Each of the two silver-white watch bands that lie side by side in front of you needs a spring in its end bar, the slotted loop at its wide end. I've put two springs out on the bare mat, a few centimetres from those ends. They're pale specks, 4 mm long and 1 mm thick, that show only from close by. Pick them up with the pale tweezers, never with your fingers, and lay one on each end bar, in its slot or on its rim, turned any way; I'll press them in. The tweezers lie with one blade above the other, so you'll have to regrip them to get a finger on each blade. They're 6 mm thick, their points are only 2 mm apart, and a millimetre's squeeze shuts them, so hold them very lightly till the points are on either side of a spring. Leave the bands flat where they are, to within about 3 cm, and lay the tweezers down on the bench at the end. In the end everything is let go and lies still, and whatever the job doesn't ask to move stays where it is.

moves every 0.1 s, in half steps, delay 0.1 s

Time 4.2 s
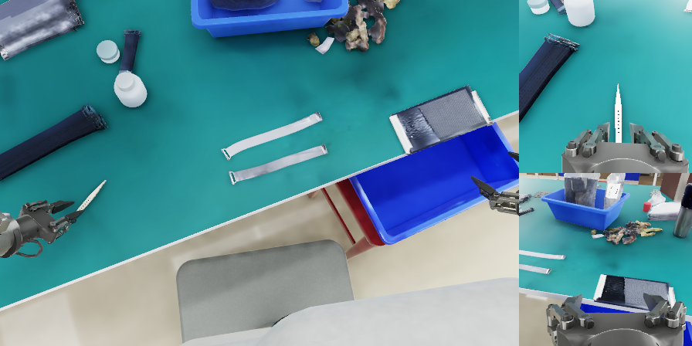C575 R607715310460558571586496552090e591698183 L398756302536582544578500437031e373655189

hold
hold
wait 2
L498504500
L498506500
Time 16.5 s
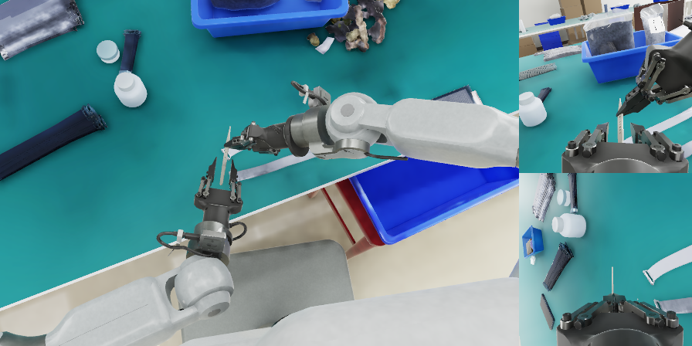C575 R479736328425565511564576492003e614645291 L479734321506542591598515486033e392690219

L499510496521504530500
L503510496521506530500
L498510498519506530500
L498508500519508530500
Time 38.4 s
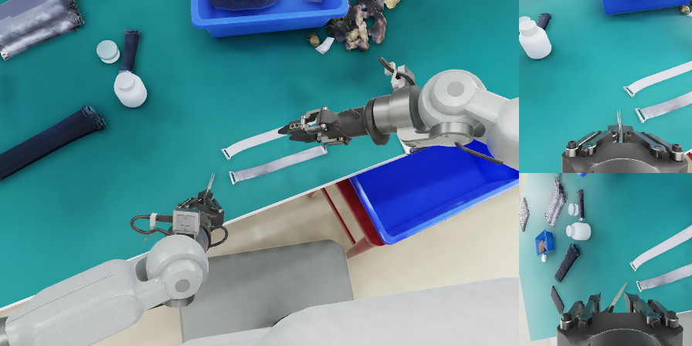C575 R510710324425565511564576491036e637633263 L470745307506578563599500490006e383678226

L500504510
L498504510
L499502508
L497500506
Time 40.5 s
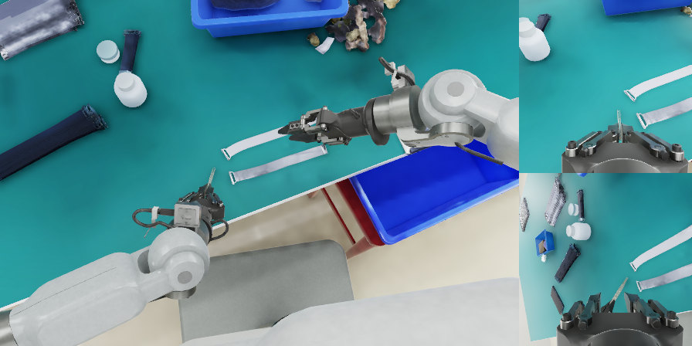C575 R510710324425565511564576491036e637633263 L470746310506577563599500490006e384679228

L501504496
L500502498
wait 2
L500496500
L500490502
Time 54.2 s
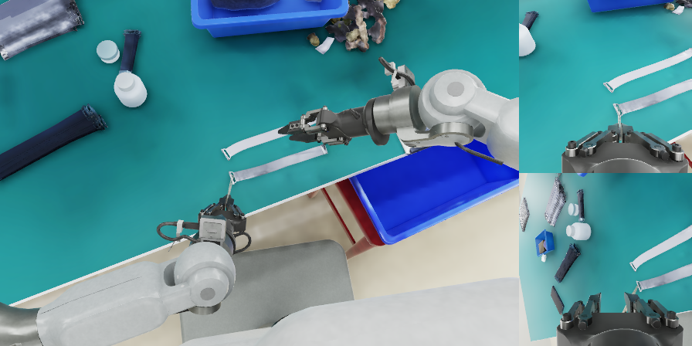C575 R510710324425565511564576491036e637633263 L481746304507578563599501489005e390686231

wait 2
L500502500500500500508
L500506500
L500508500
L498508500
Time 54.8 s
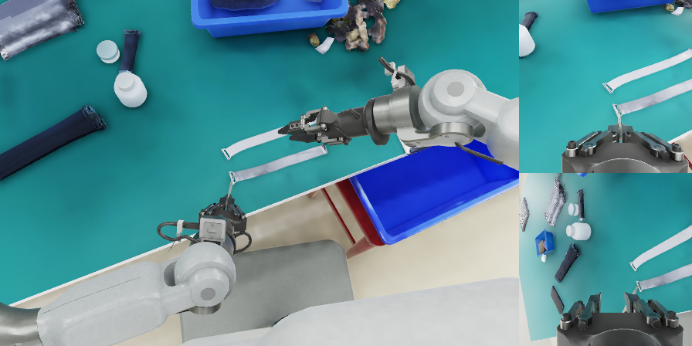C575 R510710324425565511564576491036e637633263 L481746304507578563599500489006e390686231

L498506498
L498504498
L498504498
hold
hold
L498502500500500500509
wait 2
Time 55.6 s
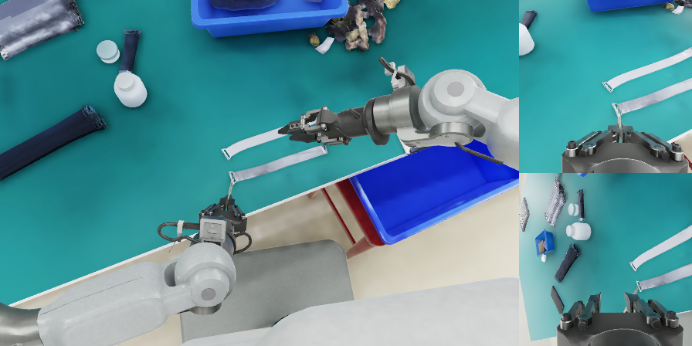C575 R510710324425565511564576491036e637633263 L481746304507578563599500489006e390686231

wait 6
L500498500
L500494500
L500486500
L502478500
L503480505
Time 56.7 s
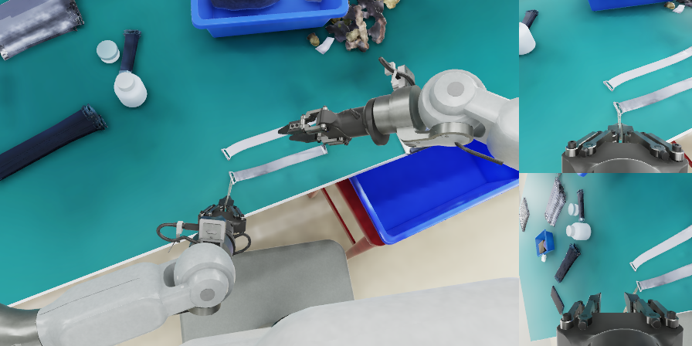C575 R510710324425565511564576491036e637633263 L481746303506578562599500489006e390686231

L503488505
L502494502
L502494502
L502496502
L502496502
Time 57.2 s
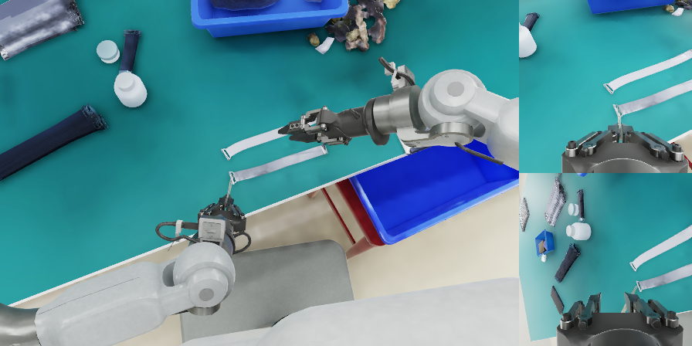C575 R510710324425565511564576491036e637633263 L481744304507578563599500489006e390685231

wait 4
L488504508506502499500
L477508518513504498500
L455520525518506499500
L444524533525508498500
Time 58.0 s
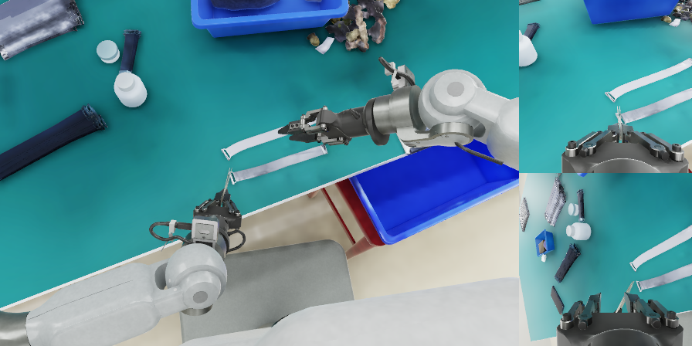C575 R510710324425565511564576491036e637633263 L479743308510572569599499486006e386682229

L435530534525508498500
L438530532525508498500
L457524517514504500500
L463526512510504500500e490488476
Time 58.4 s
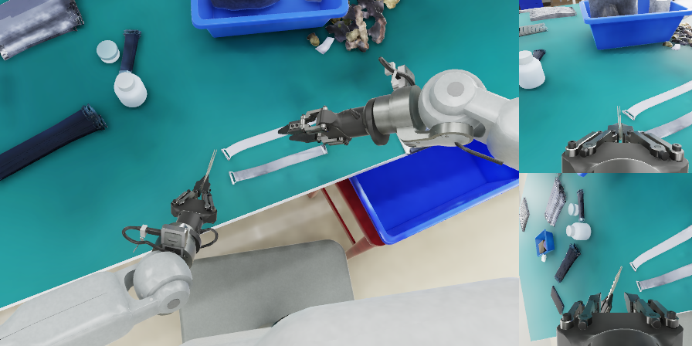C575 R510710324425565511564576491036e637633263 L468746316517558580598499480006e378673222

L470518519515506496500e492492476
L454526519512502500500
L472518511508502501500
L479518507506502501500
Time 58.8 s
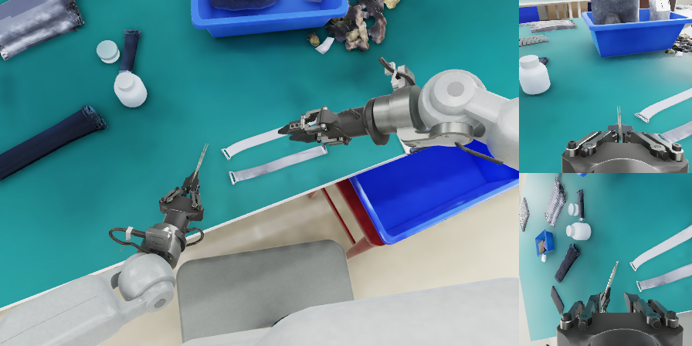C575 R510710324425565511564576491036e637633263 L463749319521549584597499477006e377671218

L485518506506502499500
L481522503
L486520502502502500500
L489516502
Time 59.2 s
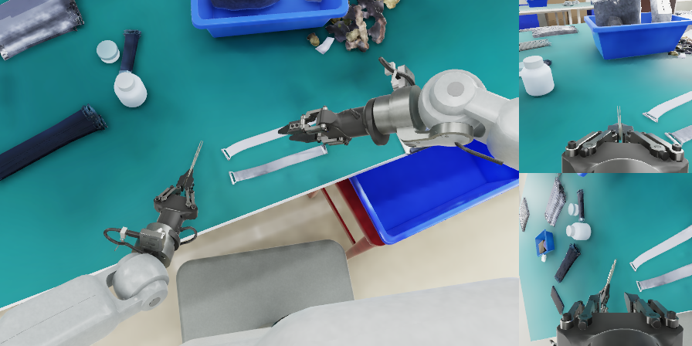C575 R510710324425565511564576491036e637633263 L460751321522546586597500475006e377671218

L487516502502500500500
L489514502504500501500
L492514501
L494514499502502500500
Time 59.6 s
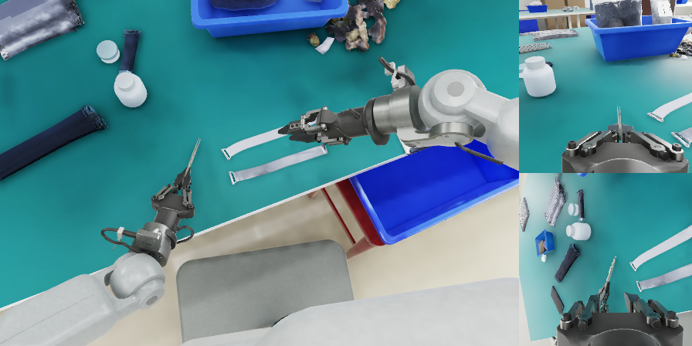C575 R510710324425565511564576491036e637633263 L459753323523543587597500475006e377671218

L496508497
L497510495
L499506496
L499506496
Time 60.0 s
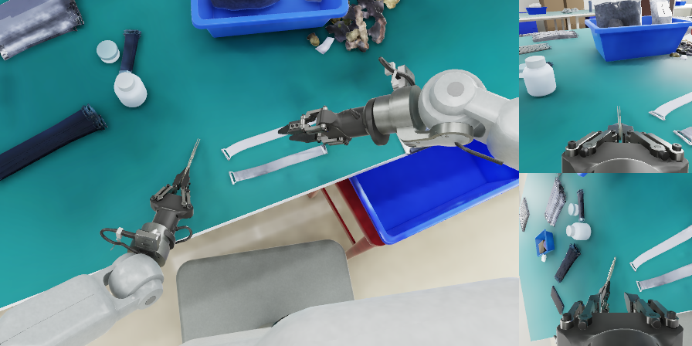C575 R510710324425565511564576491036e637633263 L458754323523542587597500474006e377671218

L499504496
L499504496
L498504498
hold
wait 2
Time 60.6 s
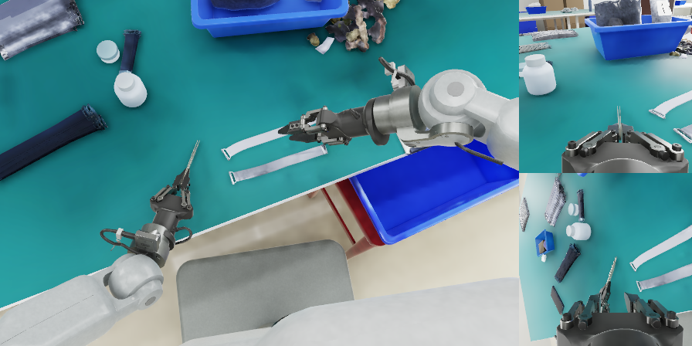C575 R510710324425565511564576491036e637633263 L458754323523543587597500474006e377671218

L500504500
L500508500
L502512498
L502512498
L502514500
L500514500
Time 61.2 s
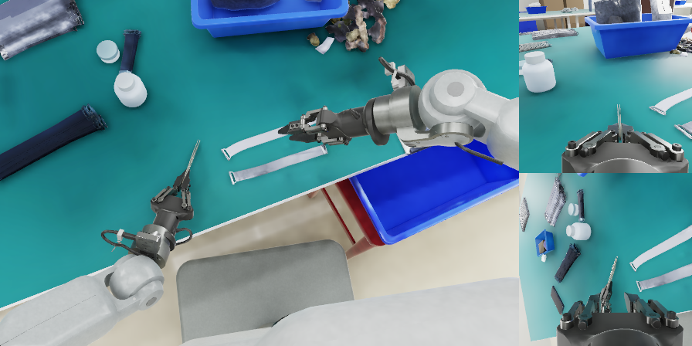C575 R510710324425565511564576491036e637633263 L458756322523543587597501474006e378672218

L500512500
L500514500
L502510500
L502504500
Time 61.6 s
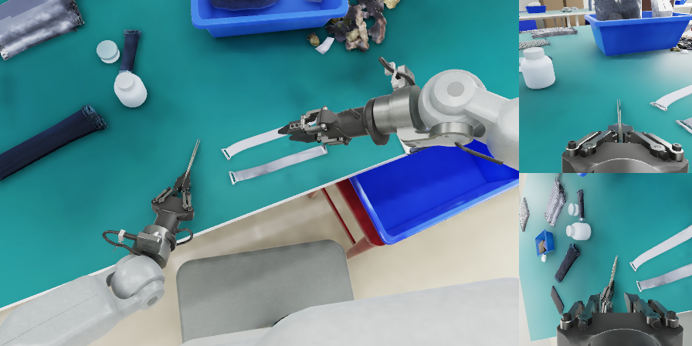C575 R510710324425565511564576491036e637633263 L458759322523543587597501474006e378673218

L502502500
hold
hold
L500500500500500500521
L500500500500500500521
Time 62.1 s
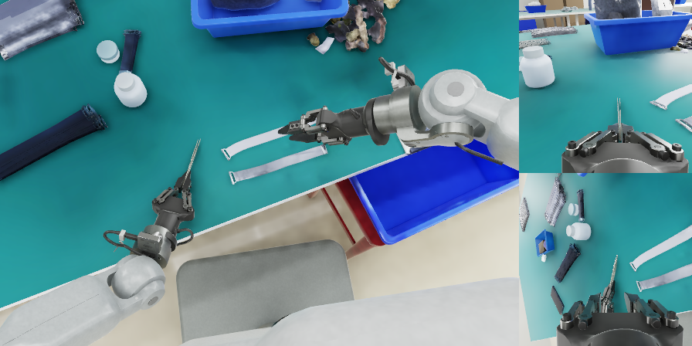C575 R510710324425565511564576491036e637633263 L458759323523543587597501474009e379674218

L500500500500500500514
hold
hold
hold
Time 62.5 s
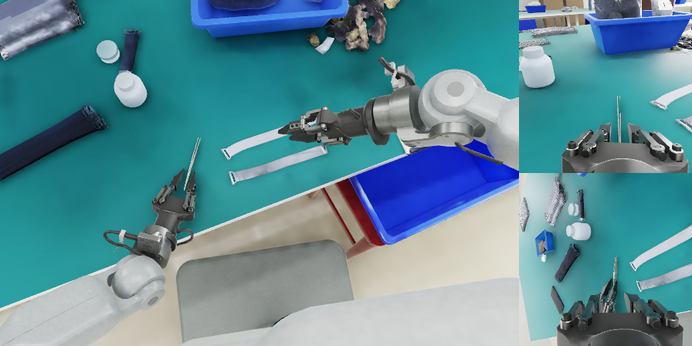C575 R510710324425565511564576491036e637633263 L458759323523543587597500474026e378673218

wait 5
L500482500
L500466498
L499438494500500500508
L498420489500500500508
L500412486502500498511
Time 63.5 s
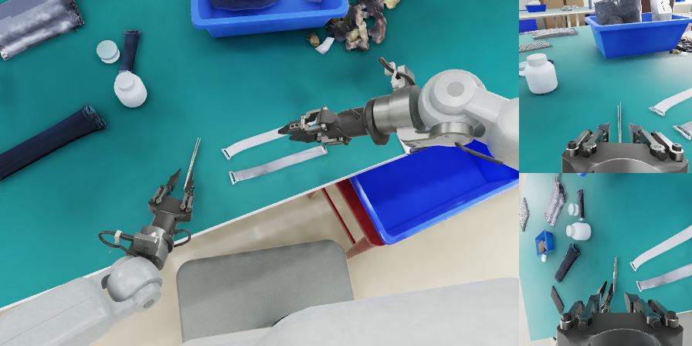C575 R510710324425565511564576491036e637633263 L457752321523544587597501474030e376669216

L503412484502500498507
L501416482500500498509e481454468
L499412482502500498506e481452466
L502448486
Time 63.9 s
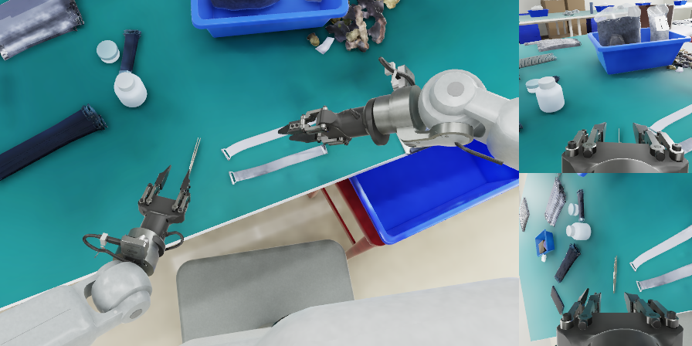C575 R510710324425565511564576491036e637633263 L456735317522544587597501475042e372660212

L505480495
hold
hold
hold
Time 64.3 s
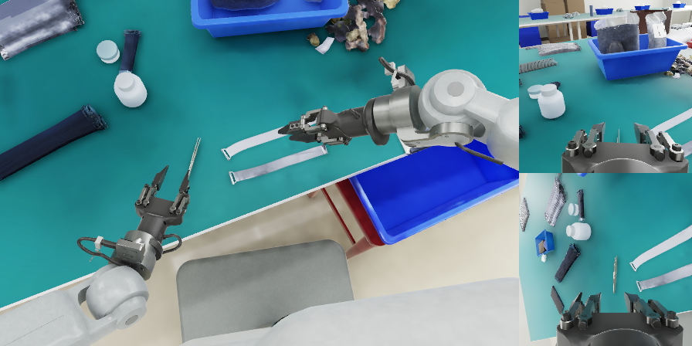C575 R510710324425565511564576491036e637633263 L456731316523543587597501474044e370657210

hold
hold
hold
hold
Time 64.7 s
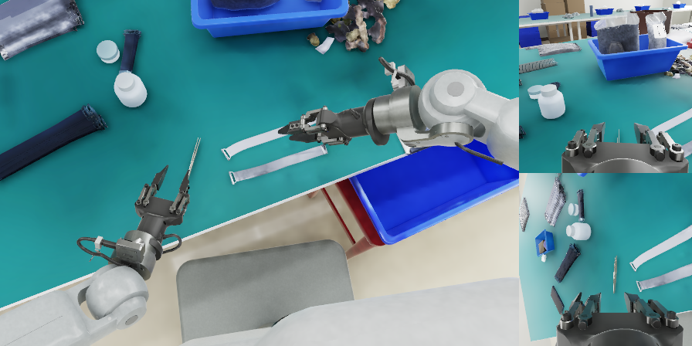C575 R510710324425565511564576491036e637633263 L456731316523543587597501474044e370657210

hold
hold
hold
hold
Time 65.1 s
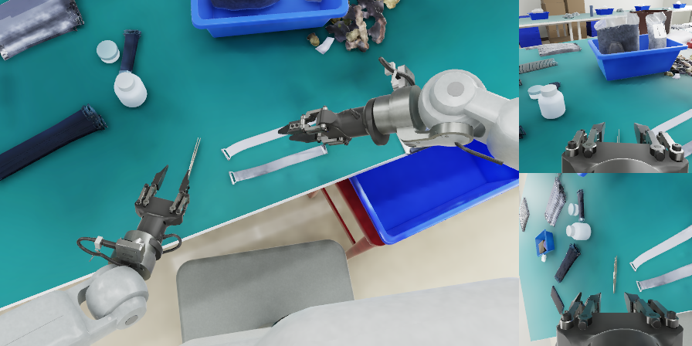C575 R510710324425565511564576491036e637633263 L456731316523543587597501475044e370656210

hold
hold
hold
hold
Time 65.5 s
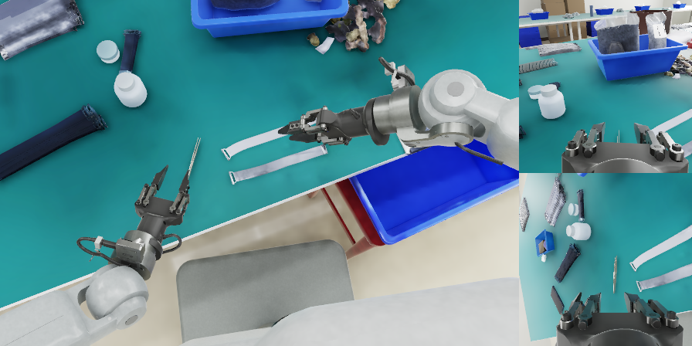C575 R510710324425565511564576491036e637633263 L456731316523543587597501475044e370656210

done
